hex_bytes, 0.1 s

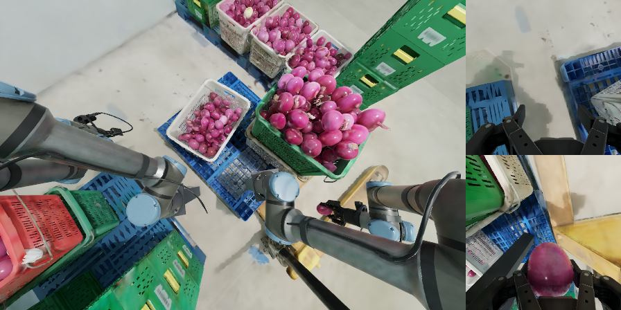R 592 792 -162, -42 90 10, 36 27 -89, 65. L -668 801 262, -13 97 22, 87 0 49, 88. Camera 1381, 6 98 20, 100 -7 0

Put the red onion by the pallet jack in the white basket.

75C6E17537F281A7EEB88800800800800800800000
